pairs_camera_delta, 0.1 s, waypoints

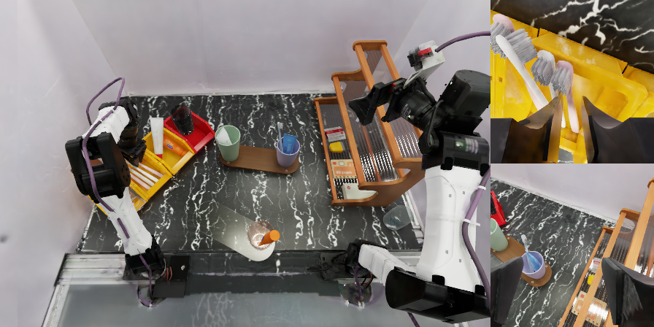R 298 -164 602, -42 -67 62, 90 -38 21, 90. L -402 -10 928, -38 53 76, 31 -70 64, 16. Camera 849, -2 -51 -86

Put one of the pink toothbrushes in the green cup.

R: position x=+0 y=-1 z=+0 rotation rx=+0.1 ry=+0.4 rz=+0.3 grip=+1 | L: position x=-1 y=-2 z=-1 rotation rx=-0.2 ry=-0.3 rz=+0.0 grip=-16
